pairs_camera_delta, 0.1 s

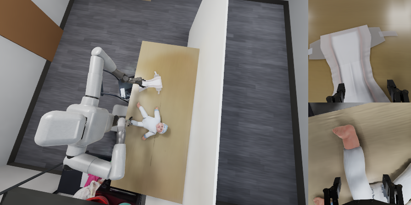R -263 213 1007, 1 16 99, 33 -93 14, 72. L -117 -236 1122, 81 6 58, -1 99 -10, 71. Camera 1166, 0 -16 -99

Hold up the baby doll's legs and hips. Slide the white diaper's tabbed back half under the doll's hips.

R: position x=+0 y=+0 z=+0 | L: position x=+1 y=-3 z=+2 rotation rx=-0.5 ry=-0.1 rz=-1.0 grip=+1
